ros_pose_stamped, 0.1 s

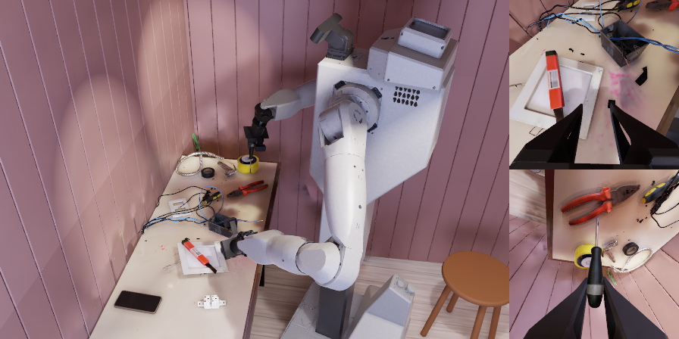R 511 -175 197, 32 -13 -94, 74 66 16, 24. L 348 321 64, 64 -32 -70, -54 -83 -11, 45. Base. Camera -359 1457 1335, 38 -73 -56, -89 -46 0
right_pose: {position: {x: 0.5112, y: -0.1751, z: 0.1968}, orientation: {x: 0.414, y: 0.893, z: 0.009, w: 0.175}}
right_gripper: {position: 0.0235}
left_pose: {position: {x: 0.3483, y: 0.3211, z: 0.0638}, orientation: {x: 0.877, y: -0.282, z: 0.383, w: 0.061}}
left_gripper: {position: 0.0446}
base: {forward: 0.0000, left: 0.0000, turn_left: 0.000}

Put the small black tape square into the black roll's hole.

right_pose: {position: {x: 0.5240, y: -0.1878, z: 0.2081}, orientation: {x: 0.372, y: 0.899, z: -0.012, w: 0.230}}
right_gripper: {position: 0.0000}
left_pose: {position: {x: 0.3413, y: 0.3112, z: 0.0600}, orientation: {x: 0.881, y: -0.295, z: 0.363, w: 0.067}}
left_gripper: {position: 0.0455}
